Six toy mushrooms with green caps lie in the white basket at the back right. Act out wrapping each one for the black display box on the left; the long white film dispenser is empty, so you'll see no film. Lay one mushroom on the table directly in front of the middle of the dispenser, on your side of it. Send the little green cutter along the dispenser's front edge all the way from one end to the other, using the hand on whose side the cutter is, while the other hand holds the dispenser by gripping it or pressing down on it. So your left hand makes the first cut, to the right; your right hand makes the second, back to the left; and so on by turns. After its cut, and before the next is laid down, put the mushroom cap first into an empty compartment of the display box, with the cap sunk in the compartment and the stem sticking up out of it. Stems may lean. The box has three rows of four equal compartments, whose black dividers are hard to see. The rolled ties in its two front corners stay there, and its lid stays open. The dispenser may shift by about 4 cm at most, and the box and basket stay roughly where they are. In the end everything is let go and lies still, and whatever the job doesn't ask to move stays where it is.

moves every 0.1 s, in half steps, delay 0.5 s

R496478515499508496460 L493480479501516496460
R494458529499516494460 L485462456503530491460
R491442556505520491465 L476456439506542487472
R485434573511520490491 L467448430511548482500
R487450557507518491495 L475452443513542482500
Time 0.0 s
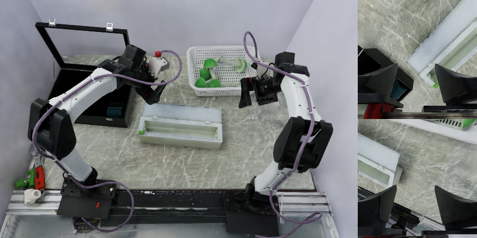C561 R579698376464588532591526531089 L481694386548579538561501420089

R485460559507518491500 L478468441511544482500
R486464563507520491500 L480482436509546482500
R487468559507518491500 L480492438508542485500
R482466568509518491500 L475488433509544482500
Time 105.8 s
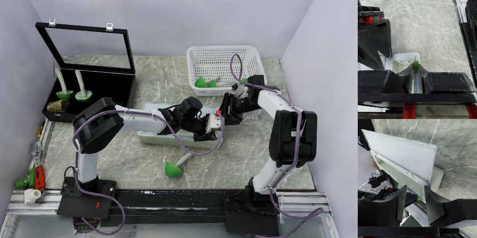C561 R547714365433572516572569493041 L545714348586550494489508401012

R510524500498500490500 L523496502503504495490
R510524500498500490500 L523496502503504495490
R510524500498500490500 L521496503503504495490
R512524500498500490500 L521496503503504495490
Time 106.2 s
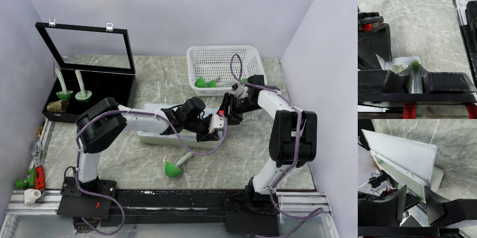C561 R547714365433572516572569493041 L547714348586550494489507401012

R510524500498500490500 L519496503503502495490
R510524498498500490500 L511496502
R510524500498500490500 L511496504
R510524500498500490500 L511496502
R512524500498500490500 L511496502
R510524498498500490500 L511496502
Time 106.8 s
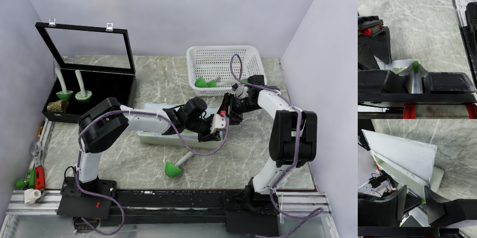C561 R547714365433572516572569493041 L549714348587550493488508401012

R510524500498500490500 L511496502
R510524498498500490500 L511496502
R510524498498500490500 L511496502
R510524500498500490500 L511496502
R510524500498500490500 L511496502
R507494505498500490500 L507490503503502495530
R504466510498500490500 L505484503501502496530
R500436514498500490500 L503476504501502496527
R501436516501502492500 L502470512503498493500
R498430512505492495500 L492440515503498493500
R501436506507482495500 L484412517503496493500
R503432508511472494500 L476384516503496493500
R501444508512476496500 L480384515506496489500
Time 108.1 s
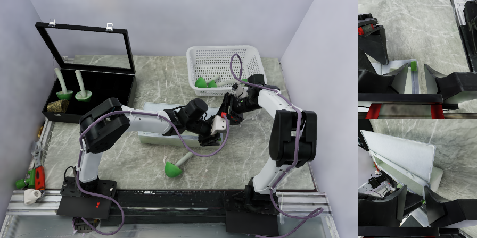C561 R549714365435574515574567492041 L549715346586550491486507401040

R499450508512476498500 L463380520508496485500
R502454510514476498500 L439394526508496487500
R501448522518474497500 L415408528506496489500
R499450520516478497500 L425428528507494491500
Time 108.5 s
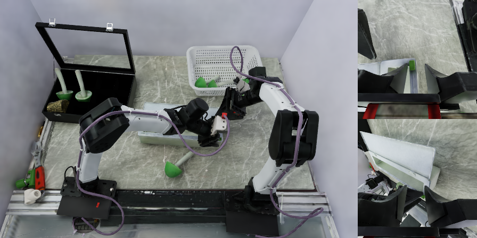C561 R551708368439578515578562497041 L548715345584553490485505401042

R504452526519472495500 L438442516503486506500
R508456527523466492500 L450452506499476518500
R512458535529458491500 L452460504496468529500
R514460536531454489500 L455446509500460528500
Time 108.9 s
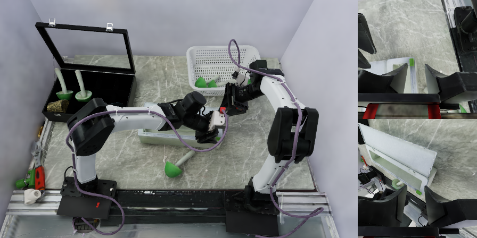C561 R553705371441580512581559509041 L544704345585551489484506401042

R514458536531454489500 L461444510504458524500
R514458536531454489500 L461452512505458521500
R514458534531454489500 L463466512503456522500
R514458534531454489500 L463470512503456522500
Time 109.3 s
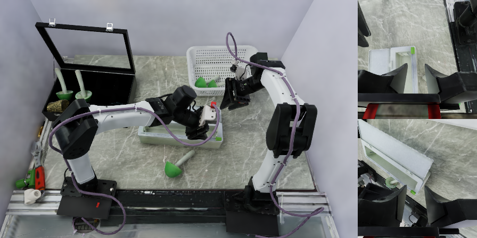C561 R555702376443581512581553526041 L535701346582557492488503401042

R514456534531454489500 L465472512503456522500
R514456536531454489500 L467476511503458522500
R514458534531454489500 L468482513504458524500
R514458534529456489500 L468490513502458526500
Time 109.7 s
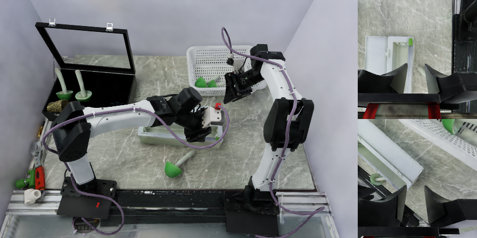C561 R559701384447584512576541550041 L531699343572570500499501400042

R513458532529456489500 L467500511502458528500
R513458532529456489500 L465504510500458528500
R513458532531454489500 L463502508502458528500
R513458532531454489500 L465498508502458526500
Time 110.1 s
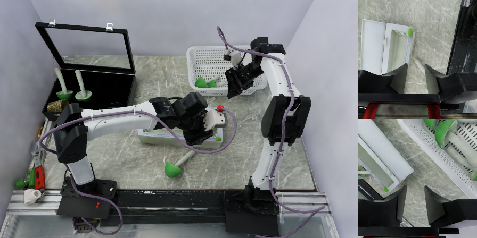C561 R563699391451586512566527570041 L528698340561579509512502401042

R514460536531456491500 L465498510504458526500
R516462538531456491500 L467498507504458526500
R518466540533458489500 L467502509504458528500
R518466540533456489500 L467504507504458528500
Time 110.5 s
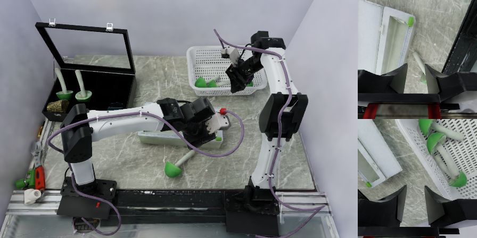C561 R566697398455588514550512586041 L525700337547587514524503403042

R516468540533456489500 L465508508504458528500
R515466544535456490500 L462510506506460527500
R515468544535458490500 L467510507506460525500
R515468546535460490500 L473510508508462523500
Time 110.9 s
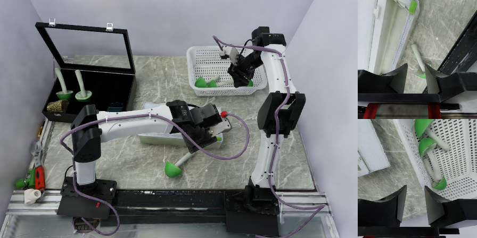C561 R569696405458589517530496595041 L522702335532593518536506407042

R514472552537464490500 L484518513509466519500
R511478557537470492500 L488522516508470513500
R505478546530480497500 L491514518509478509500
R500492526518490501500 L491508522511482504500
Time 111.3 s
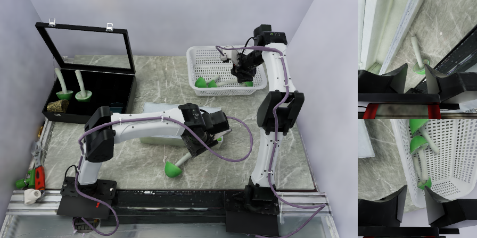C561 R572696412461590520508482598041 L519706332515597519547510412042

R498502511509496503500 L491500522512486502500
R496506501503500506500 L492500524512488500500
R496494501503500506500 L492502524510490500500
R496486503505502505500 L489506522511490502500
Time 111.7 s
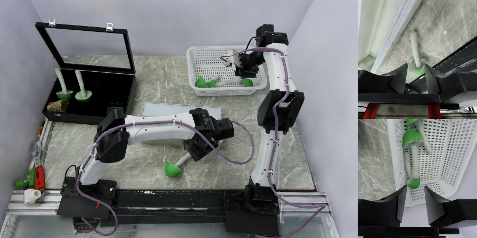C561 R575696419463590525489469595041 L519712330503598519555514418042

R496486501503502506500 L487512522511490504500
R496492499501504506500 L487514522511490504500
R495494497501504508500 L487514522511492504500
R495490497501504508500 L489508522511492502500
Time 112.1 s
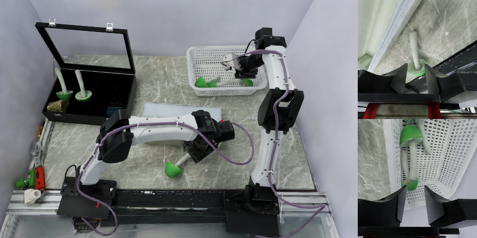C561 R575701420463590525485468593041 L518714329500598519557515419042

R495484497501504508500 L492502524510492500500
R494472501505502507500 L494500523512492498500
R494470501505502507500 L494498523512492498500
R494470501505502507500 L494498523512492498500
